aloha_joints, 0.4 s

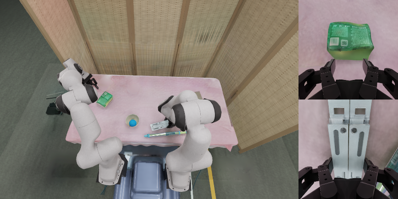R joints 10 12 3 -156 50 158 -11, 345 -156 20, -10 28 -96, -94 -35 -1, 57. L joints 30 45 0 -79 -17 96 107, 565 505 117, -22 -47 -85, -91 42 0, 55. Camera -171 -36 1248, 52 4 -85, 8 -100 1
[0.529, 0.780, 0.004, -1.370, -0.303, 1.676, 1.859, 0.64, 0.178, 0.209, 0.048, -2.721, 0.878, 2.763, -0.190, 0.67]

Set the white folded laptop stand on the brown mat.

[0.529, 0.780, 0.004, -1.370, -0.303, 1.676, 1.859, 0.65, 0.190, 0.079, 0.012, -2.763, 0.738, 2.691, -0.060, 0.20]
